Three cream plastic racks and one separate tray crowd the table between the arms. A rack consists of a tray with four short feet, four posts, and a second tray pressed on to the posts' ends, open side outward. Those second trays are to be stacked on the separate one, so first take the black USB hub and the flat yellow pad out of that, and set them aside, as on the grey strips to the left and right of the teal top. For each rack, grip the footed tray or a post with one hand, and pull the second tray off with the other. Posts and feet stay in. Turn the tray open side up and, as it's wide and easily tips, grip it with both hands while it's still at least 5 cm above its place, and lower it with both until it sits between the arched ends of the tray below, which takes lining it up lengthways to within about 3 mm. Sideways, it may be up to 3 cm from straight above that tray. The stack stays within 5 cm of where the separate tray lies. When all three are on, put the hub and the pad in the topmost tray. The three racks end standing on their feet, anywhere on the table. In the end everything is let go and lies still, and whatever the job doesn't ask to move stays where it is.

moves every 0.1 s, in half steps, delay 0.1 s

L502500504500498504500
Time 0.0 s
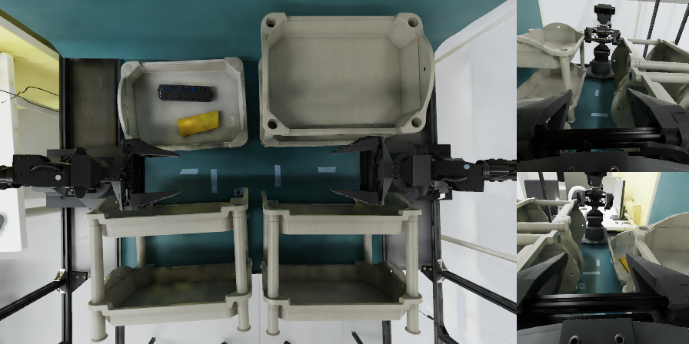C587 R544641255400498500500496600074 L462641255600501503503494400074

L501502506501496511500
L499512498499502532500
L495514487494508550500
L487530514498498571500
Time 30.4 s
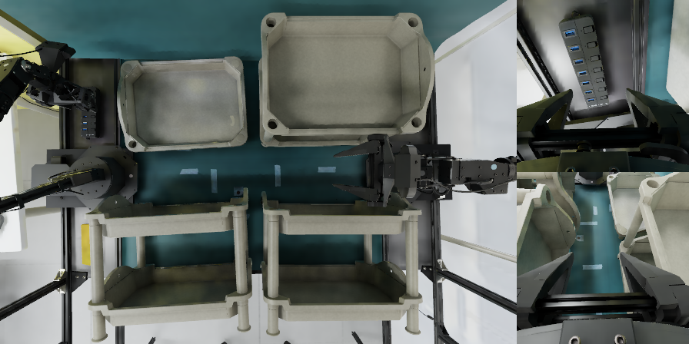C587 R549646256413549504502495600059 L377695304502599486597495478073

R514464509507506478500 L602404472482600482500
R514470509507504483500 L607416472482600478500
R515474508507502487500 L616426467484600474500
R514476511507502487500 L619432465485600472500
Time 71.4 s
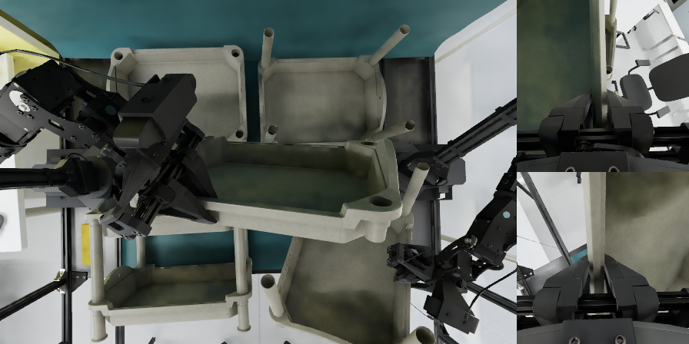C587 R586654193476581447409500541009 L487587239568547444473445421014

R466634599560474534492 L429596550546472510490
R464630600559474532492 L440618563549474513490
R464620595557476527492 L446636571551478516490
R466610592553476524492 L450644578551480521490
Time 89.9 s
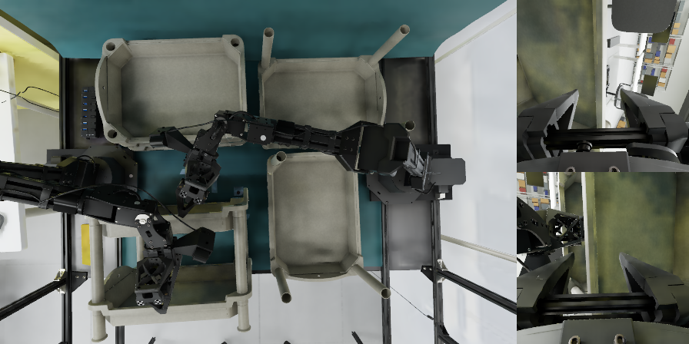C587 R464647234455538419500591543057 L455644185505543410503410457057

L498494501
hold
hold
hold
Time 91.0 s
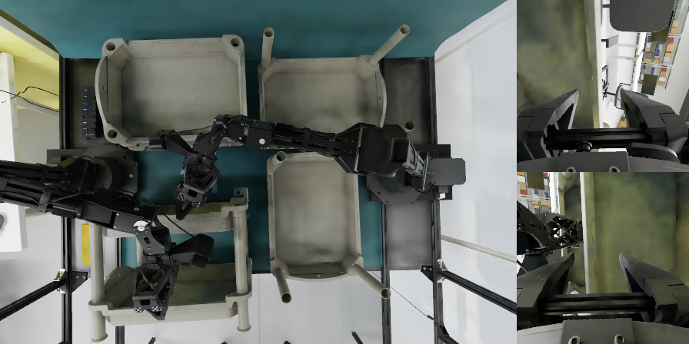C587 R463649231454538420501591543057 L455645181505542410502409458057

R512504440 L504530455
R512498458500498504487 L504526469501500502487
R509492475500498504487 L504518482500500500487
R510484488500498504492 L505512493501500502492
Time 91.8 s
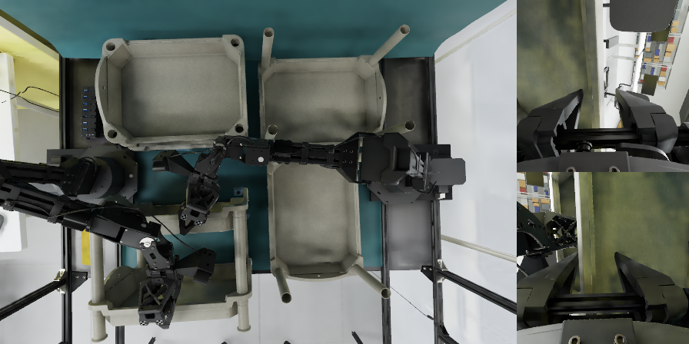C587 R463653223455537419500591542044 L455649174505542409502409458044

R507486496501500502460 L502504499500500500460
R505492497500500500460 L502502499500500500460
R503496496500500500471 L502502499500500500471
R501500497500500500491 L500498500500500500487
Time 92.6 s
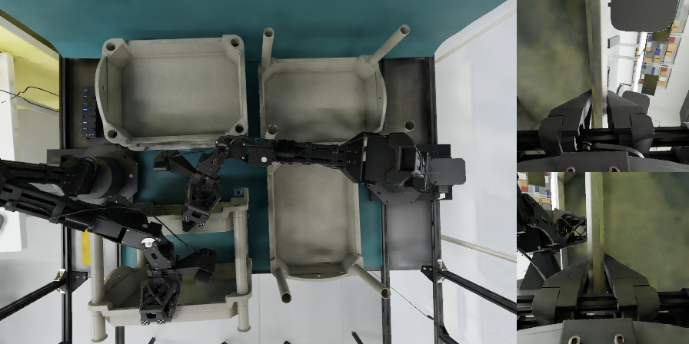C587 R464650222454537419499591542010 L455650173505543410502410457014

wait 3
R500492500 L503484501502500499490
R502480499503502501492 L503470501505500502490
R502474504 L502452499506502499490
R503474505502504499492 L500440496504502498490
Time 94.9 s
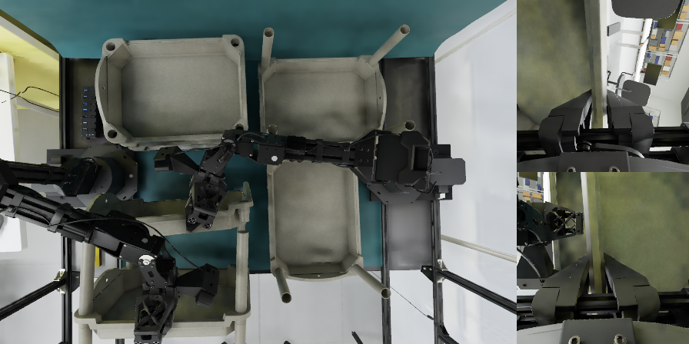C587 R468643224454541421494587549010 L454642170495545411503411455014

R482512509506514499491 L517464511490486489490
R479514511504516498491 L520466517490484489490
R483508520499516498491 L515472515493488490490
R487504527496514497491 L513478511494490492490
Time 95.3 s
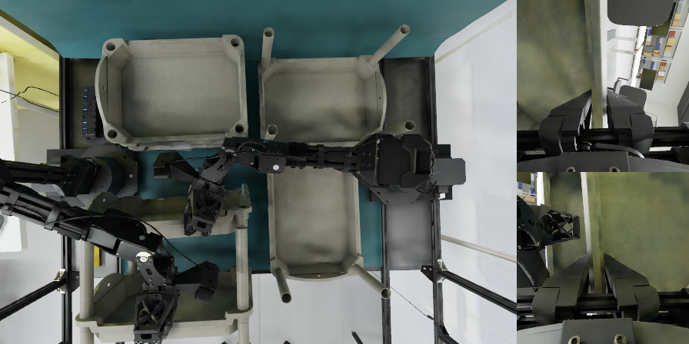C587 R467644222451544424495585553010 L456640170500543410503410457014

R493500535494510497491 L506484503494496497490
R500498538493504495491 L499490498495502498490
R501496542491504496491 L495490496496504500490
R502496544492502497491 L494494492495504503490
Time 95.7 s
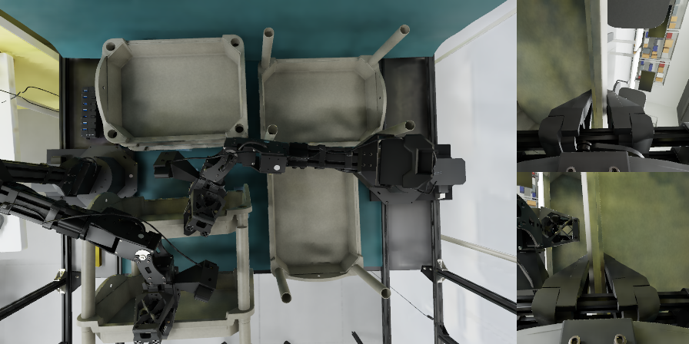C587 R467643222451543424496586551010 L456639170502541409501409459014

R498496539495504498491 L495492494
R495498534495504498491 L498490496
R493500531497506499491 L499490498
R493498531496506500491 L498492496
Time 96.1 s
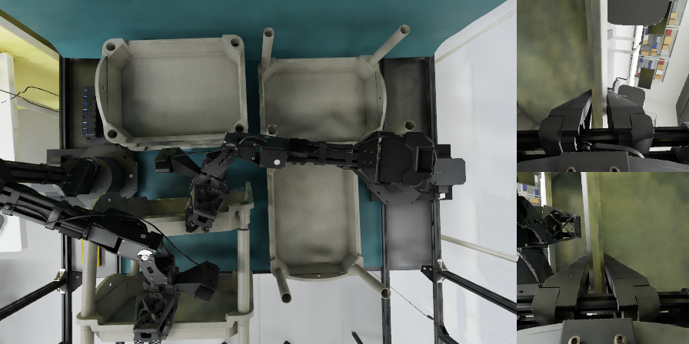C587 R468643223453542423497587550010 L456639170500541409501409459014

R491500531497506499491 L498492496
R491500531497506499491 L498492496
R492498529498506501491 L499494498
R491500527498506501491 L499494498
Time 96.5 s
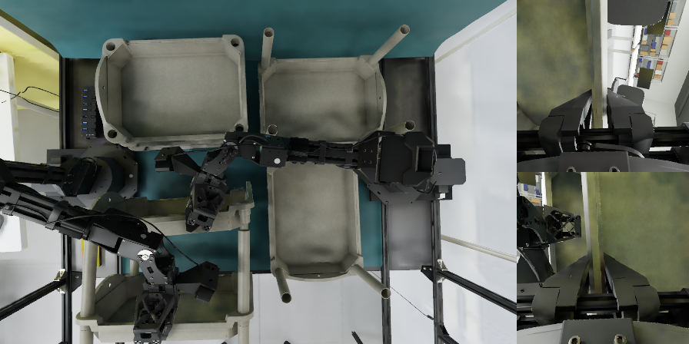C587 R468643224453542422497587549010 L456639170500540408502408460014

R493500522 L500496500
R497502504
R502502474
R506502463500492500491
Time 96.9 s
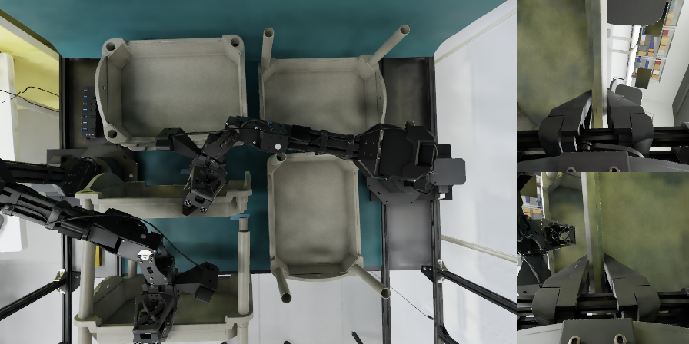C587 R466642232448542425500587549010 L455638169500539408503408461014

R505502470
R502502486
hold
R498500505
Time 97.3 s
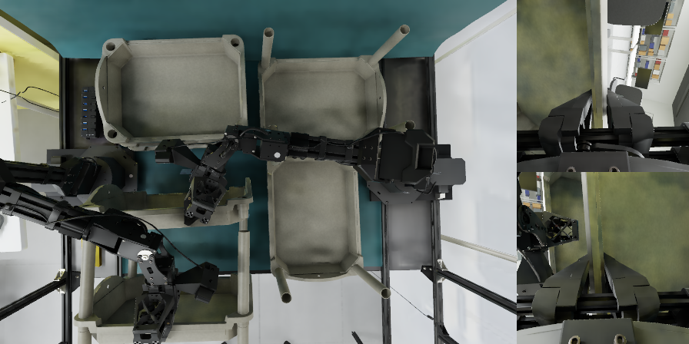C587 R467642227451542424498587549010 L455638169500539408503408461014

R500500504
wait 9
R503488510498504496492 L498500492504502500490
R507476519495508496492 L497500486509504500490
R519434542492518493492 L487500466522508500490
R532390562492526493492 L479504450536512500490
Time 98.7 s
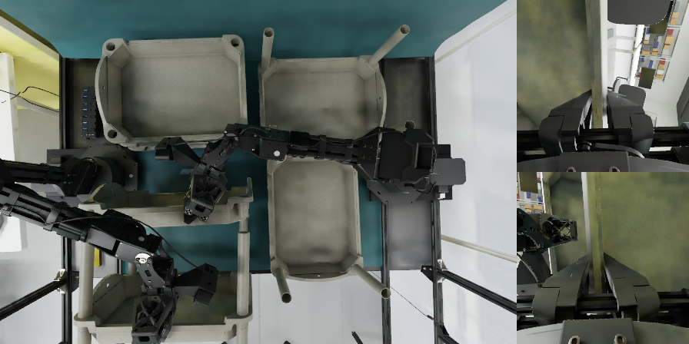C587 R467642229450541424502588547010 L455638169499543410502410457014

R539352559500526509492 L473520457550514497490
R536338549510524524492 L474534475557516493490
R534334530522522538492 L488550504564510489490
R530336518529520543492 L500558522569504489490
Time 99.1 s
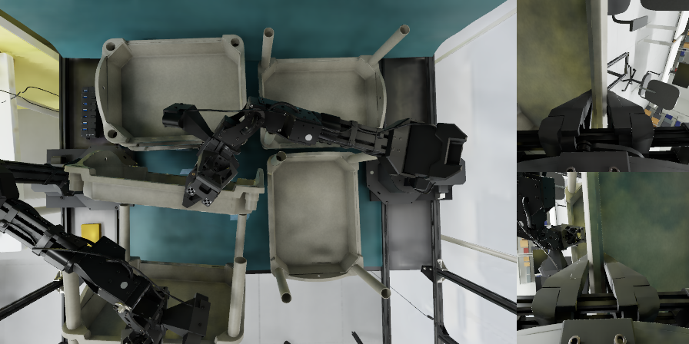C587 R471620240437539433505588547010 L449641163492567426496426433014

R524358517538520543492 L515572542573494489490
R521380514544520542492 L523580553576488490490
R512426519556516534492 L533592564579486491490
R505462522565512525492 L539602572579484491490
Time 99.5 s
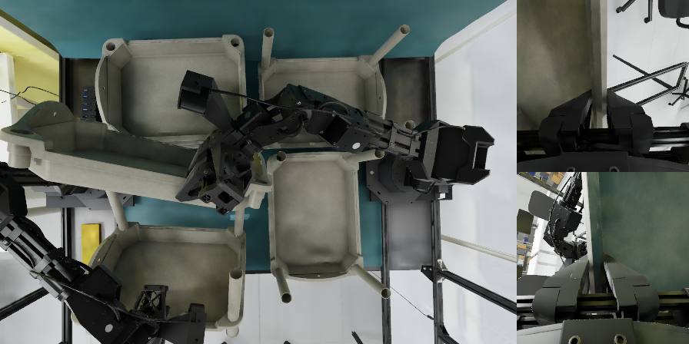C587 R474599244421536450492574567010 L450654170497592461497461408014

R499510537571508511492 L543616579581488492490
R494538546573508503492 L544622585582492494490
R490572559576508490492 L545630587579498495490
R487592565578508480492 L544634590574502495490
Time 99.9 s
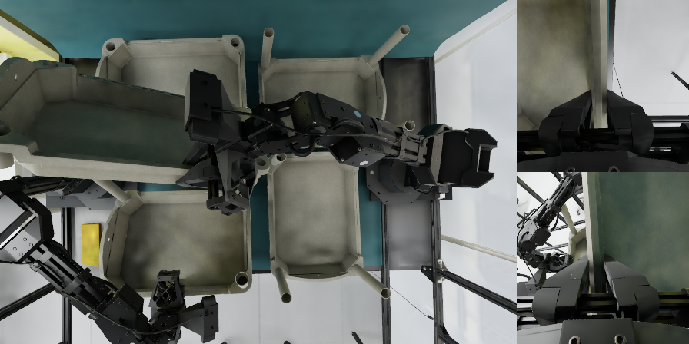C587 R474602252417548472491539592010 L456673183500600507502507400014

R484618574577508469492 L539626575558502495490
R482636579576510463492 L533612559545502495490
R485640584571512459492 L521590536527502495490
R487646588566512457492 L511572526516500496490
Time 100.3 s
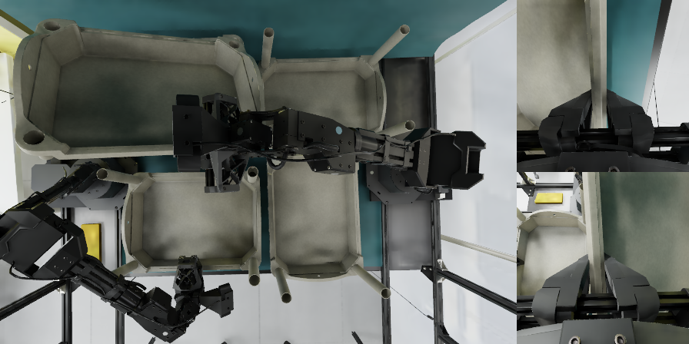C587 R472620265426567501498495600010 L462694193502594535500535406014

R487640583556514460492 L503552519510498497490
R489630578547516464492 L501542520511498499490
R491598552532512475492 L501530520511500499490
R495566530520508483492 L499522521509500500490
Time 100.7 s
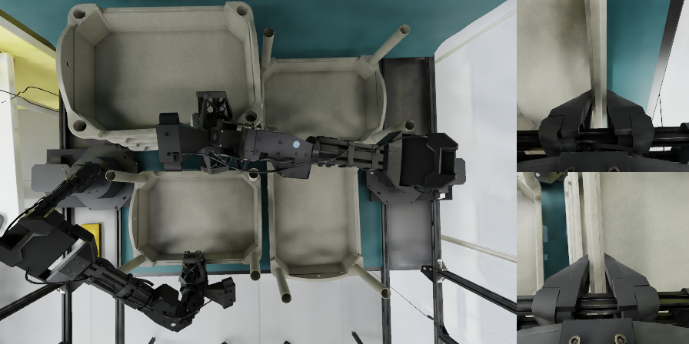C587 R471641280444577529500465594010 L462702194502593538500538407014

R497536511512504492492 L498516517509498500540
R498520501507502496492 L498512514507498501540
R499512498 L500510513507500501540
R498508496 L500510513506500499531
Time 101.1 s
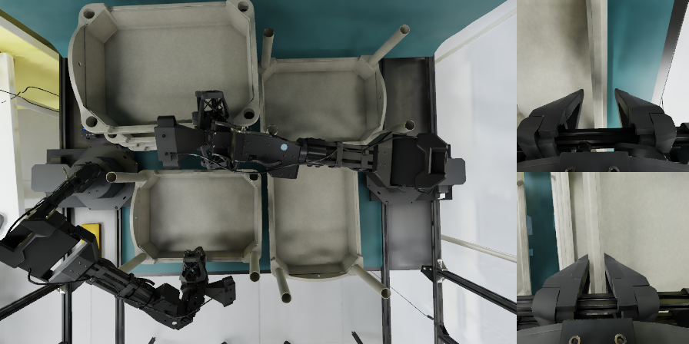C587 R470647283448579534499460592010 L462703194502592539500539408049

R498506496 L499510512506500499517
R499506498 L498506510506498499507
R499506498 L499504507
L500502504
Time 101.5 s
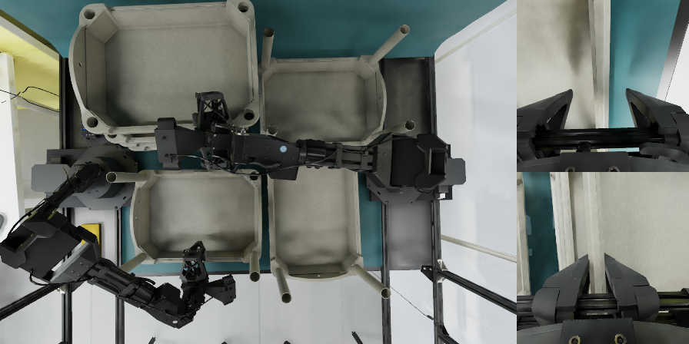C587 R470647283448578535500459591010 L462704196502591541500541409073

hold
hold
hold
hold
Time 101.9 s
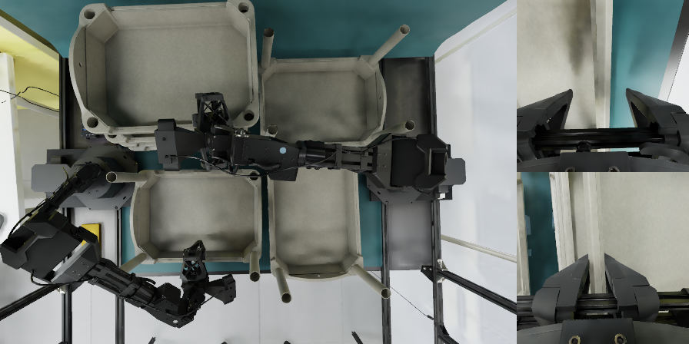C587 R470647282449578536500458591010 L462704196502591542501542409073

hold
L501492497
L500482491
L498454479501500502500
L497426463501502502500
L490392472501498502500
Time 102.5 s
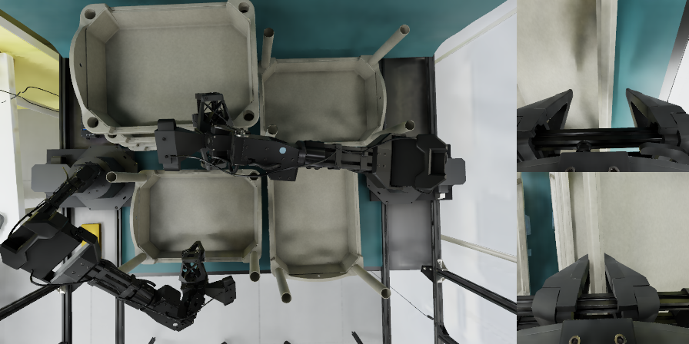C587 R470648282449578536500458591010 L461700195500590544501544410073

L484368486502492504500
L477350525496482500500
L470346556492478497500
L466354587487472493500
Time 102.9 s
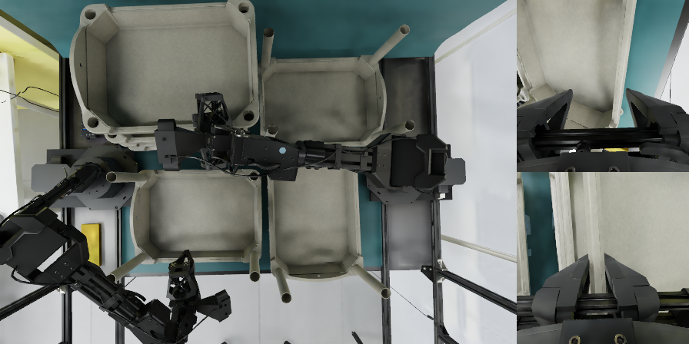C587 R470648282449578536500458591010 L457681196495589546505546412073

L461366608489468492500
L452382620489466492494
L447388624490466489494
L443398629487462484494
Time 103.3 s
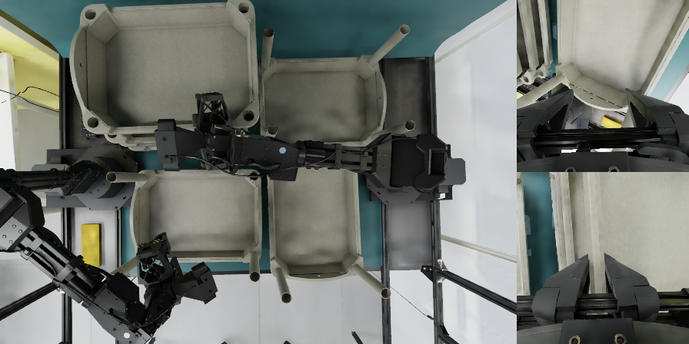C587 R470648282449578536500458591010 L450658214491591540523541412070

L440404632488460481500
L439412635490456476495
L438420638491452473500
L437428643495446469494
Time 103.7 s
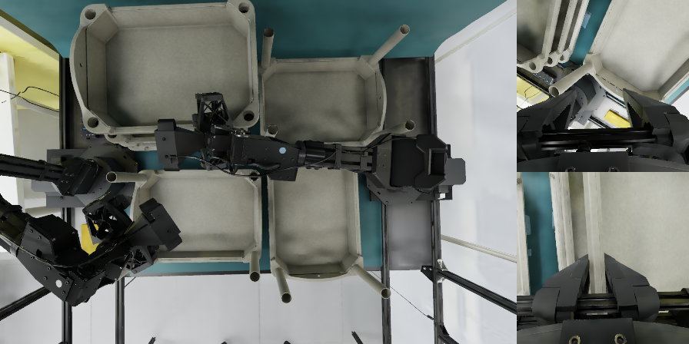C587 R470648282449578536500458591010 L440640237495595531550529418063

L436436646500440469500
L436444646507434465500
L437448648512428462500
L439452651525426460500
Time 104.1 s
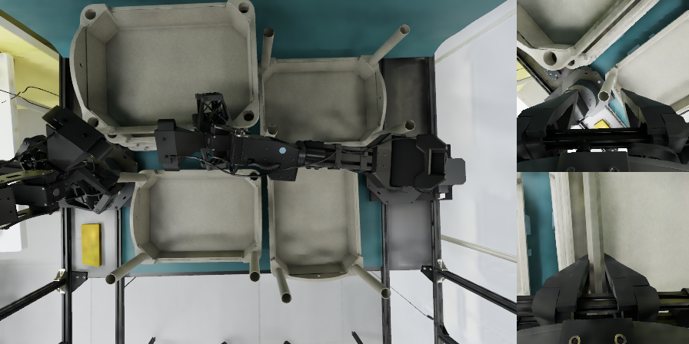C587 R470648282449578536500458591010 L427628263505595531582514444058

L440458657533420463500
L452472651537428472500
L460484645537436481500
L478502597524460494500
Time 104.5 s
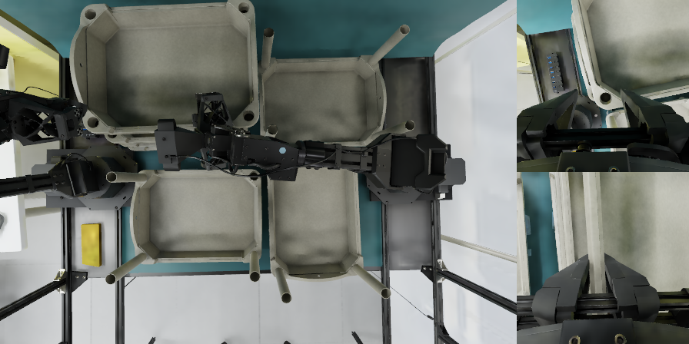C587 R470648282449578536500458591010 L416621289507586551599499489058

L491512556511478503500
L504514525503494505500
L508512516
L508508512
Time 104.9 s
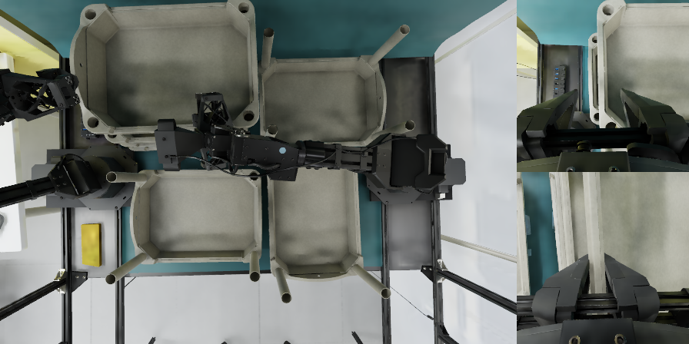C587 R470648282449578536500458591010 L413621298501581558600496503058

L509506509
L511506508
L511506508
L508504507
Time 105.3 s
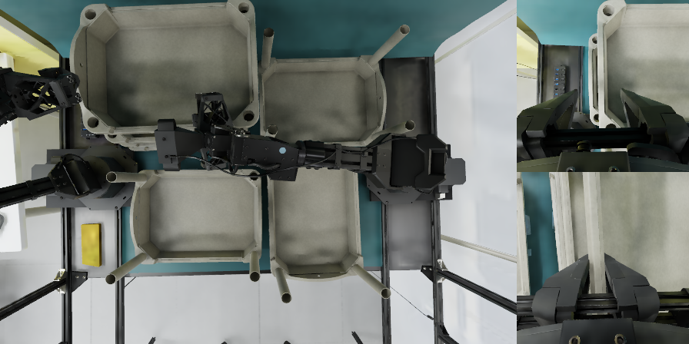C587 R470648282449578536500458591010 L413622299500581558600497504058

L505502504
hold
hold
hold
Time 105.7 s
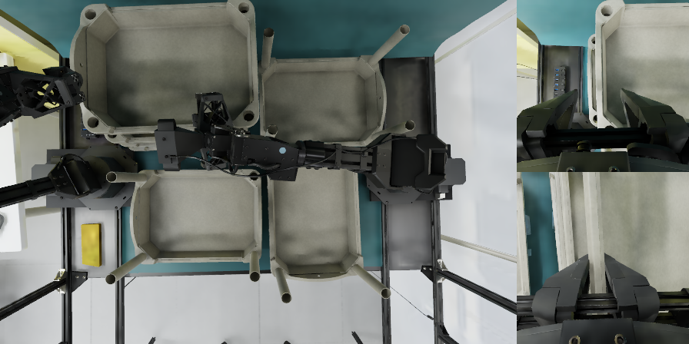C587 R470648282449578536500458591010 L414622299499581558600498504058

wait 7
L500508504
L501516511
L500530518
L499540525
L499542525
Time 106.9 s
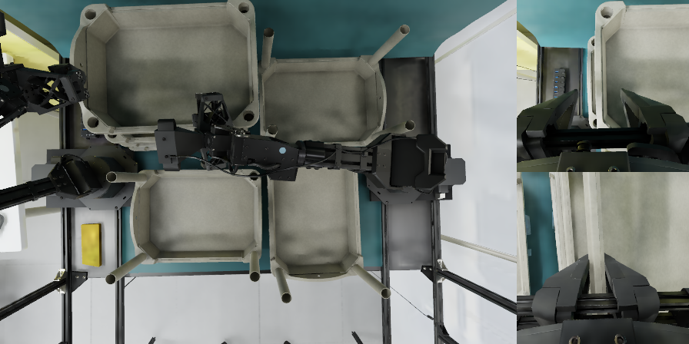C587 R470648282449578536500458591010 L414625302499581558600499504058

L499542525
L501538520499500498493
L499532516499500498493
L500522509499500498489
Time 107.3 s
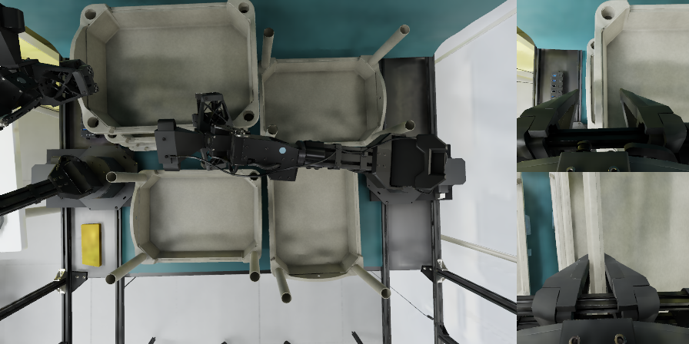C587 R470648282449578536500458591010 L414632307499581558600499504054

L500512504497502499492
L502506499
L501504497
L501504497499500498460
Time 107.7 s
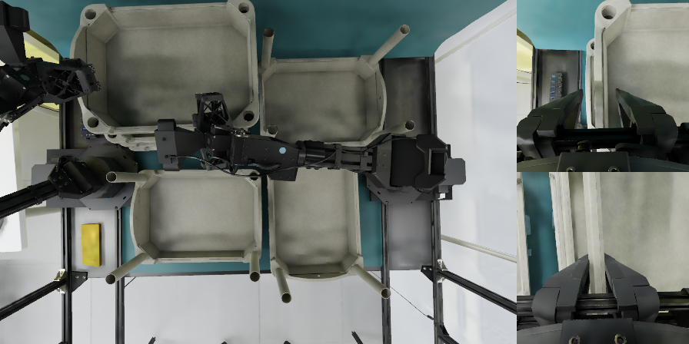C587 R470648282449578536500458591010 L414633308499581558600498504044

L501504497499500498460
L501502497500500500471
L499500498500500500488
L500500500500500500488
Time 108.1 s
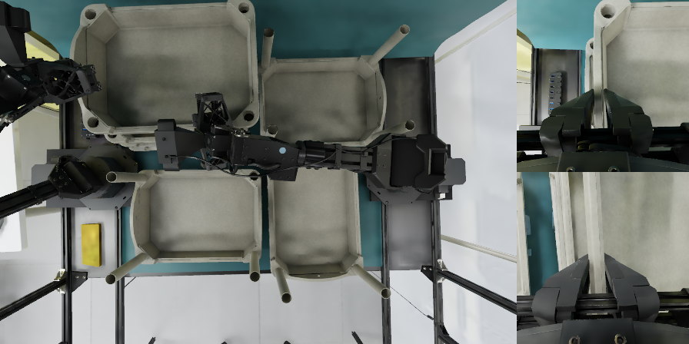C587 R470648282449578536500458591010 L414634308500582558600498503013

L500500500500500500488
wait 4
R490508498499500498492 L490510498501500497490
R483514498 L480520497
R474522498500500496492 L471530497500498496490
R470524500501500493492 L468536499501498493490
R475526499501500493492 L475538499501500493490
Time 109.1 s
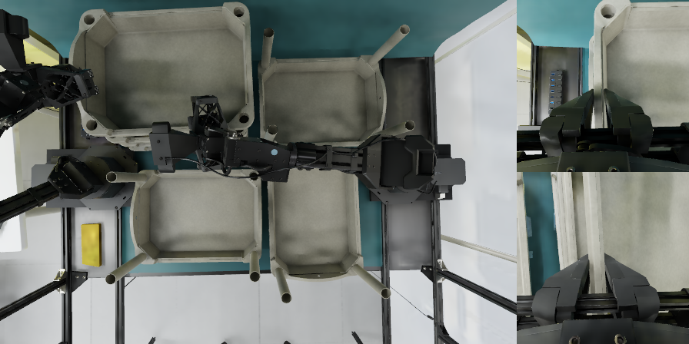C587 R467651282450579535499459591010 L411638307501582558600496504013

R485524501 L483536502501500493490
R488520502 L488526502
R485512501 L485516501
R483510502 L485510501501500502490
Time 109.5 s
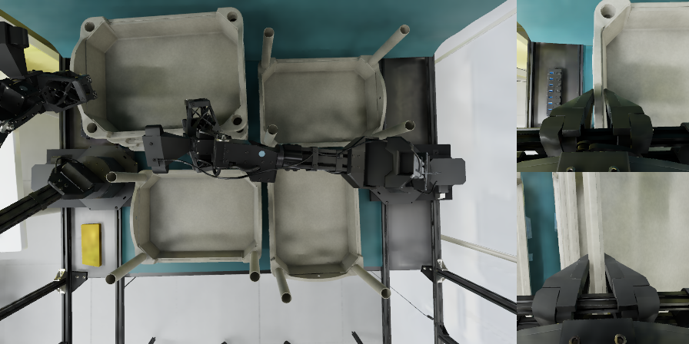C587 R464655282453581536498459591010 L407644307503582558600493504013

R485508501499500503492 L487506500
R493514504501500506492 L495506503500500504490
R497518504500500509492 L501506502501500506490
R504522503500500509492 L507510501499500507490
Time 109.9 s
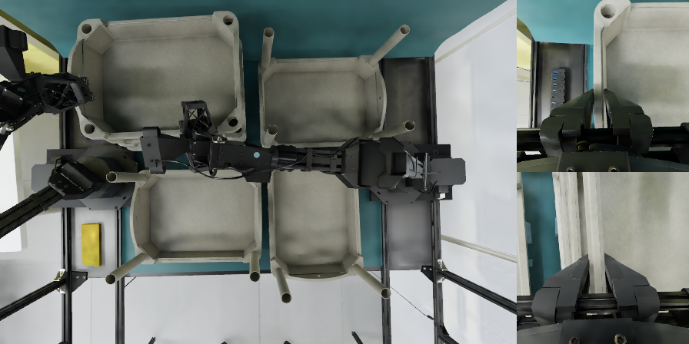C587 R462659282451579536499458591010 L405645307501582558600496504013

R507518501499500507492 L511508503499500507490
R507516501 L509512504
R508514503497500504492 L509516504
R508510503 L507518505498500501490
